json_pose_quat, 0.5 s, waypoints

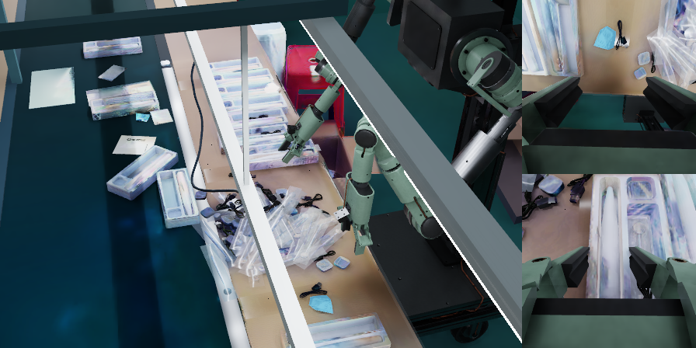R 479 -197 33, 57 -4 -82, -8 -100 0, 50. L 501 446 200, 1 -1 -100, 1 -100 1, 75. Base. Head -15 54. Camera 1070 1572 1363, -22 -77 -61, -96 28 0
{"right": {"position": [0.479, -0.197, 0.033], "rotation": [0.011, 0.953, -0.038, 0.300], "gripper": 0.050}, "left": {"position": [0.501, 0.446, 0.200], "rotation": [0.006, 1.000, 0.004, 0.007], "gripper": 0.075}, "base": [0.000, 0.000, 0.000], "head": [-0.261, 0.941]}

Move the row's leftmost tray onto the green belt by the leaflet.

{"right": {"position": [0.476, -0.199, 0.043], "rotation": [0.013, 0.954, -0.037, 0.298], "gripper": 0.009}, "left": {"position": [0.501, 0.446, 0.199], "rotation": [0.006, 1.000, 0.003, 0.007]}}
